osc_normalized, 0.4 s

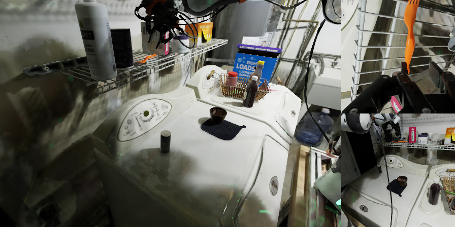R 803 76 382, 52 -8 -85, 83 28 48, 34. Camera 287 661 505, 49 -69 -53, -80 -59 3

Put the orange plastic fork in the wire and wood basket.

[0.055, 0.087, -0.180, 0.311, 0.033, 0.119, 0.18]
